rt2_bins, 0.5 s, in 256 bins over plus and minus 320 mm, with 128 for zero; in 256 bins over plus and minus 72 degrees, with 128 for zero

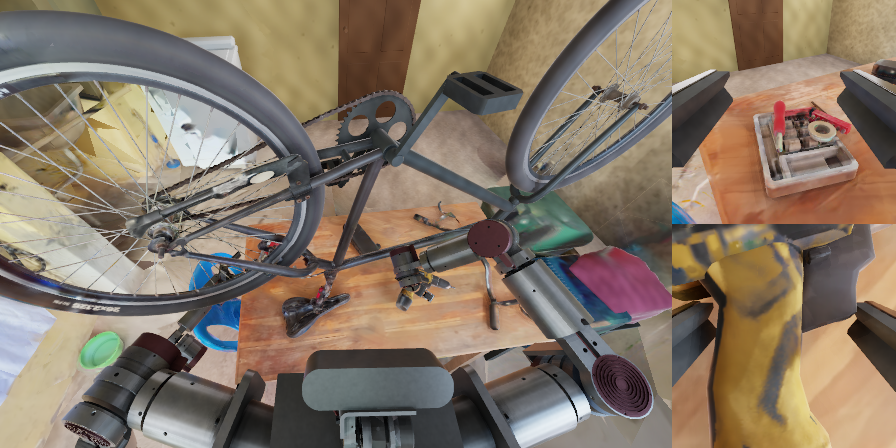R 414 -283 42, 37 -32 -87, -65 -76 0, 78. L 493 374 153, 90 -41 -15, -41 -91 0, 66. Camera -60 46 1019, 64 -1 -77, -1 -100 1

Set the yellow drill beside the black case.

0 132 137 128 128 128 150 72 128 128 128 128 128 128 51
